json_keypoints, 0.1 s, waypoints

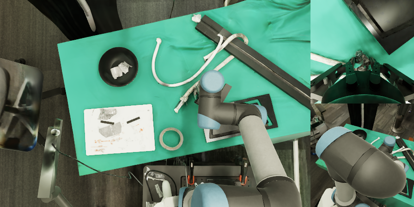R 439 104 13, 2 -5 -100, -88 47 -4, 46. Camera 260 294 1218, 10 1 -99, 4 -100 -1
{"arm": {"points": [436.7, 110.6, 133.3, 467.7, 89.1, 14.7, 409.5, 119.8, 12.2]}}

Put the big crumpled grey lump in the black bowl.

{"arm": {"points": [436.9, 110.5, 133.1, 450.2, 98.2, 13.8, 427.5, 110.2, 12.8]}}
